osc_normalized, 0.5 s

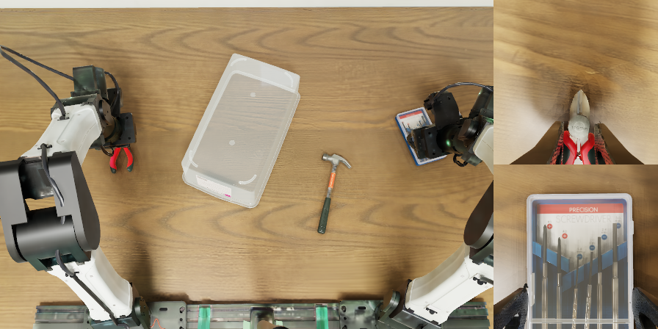R 392 -378 27, 43 13 -89, 29 -96 0, 69. L 389 317 29, 23 3 -97, 13 -99 0, 22. Camera 26 35 898, 32 -1 -95, -1 -100 0

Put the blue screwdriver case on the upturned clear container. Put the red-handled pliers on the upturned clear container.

[0.000, 0.000, 0.000, 0.000, 0.000, 0.000, -0.39, -0.067, -0.310, 0.330, -0.005, -0.007, -0.178, 0.66]
